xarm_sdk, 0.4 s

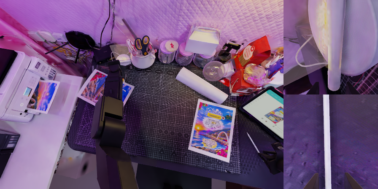R 257 -358 22, 38 20 -90, 47 -88 0, 25. L 659 492 67, 74 34 -58, -57 -13 -81, 27. Camera 232 195 828, 30 12 -94, 15 -99 -8
right.set_servo_cartesian([257.1, -358.0, 21.6, 179.8, -25.4, 28.1])
right.set_gripper_position(213)
left.set_servo_cartesian([659.2, 492.1, 66.7, -125.4, 5.5, -69.5])
left.set_gripper_position(230)

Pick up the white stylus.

right.set_servo_cartesian([253.5, -358.0, 19.7, 180.2, -24.8, 28.1])
right.set_gripper_position(216)
left.set_servo_cartesian([659.2, 492.1, 66.7, -125.5, 5.6, -69.5])
left.set_gripper_position(234)
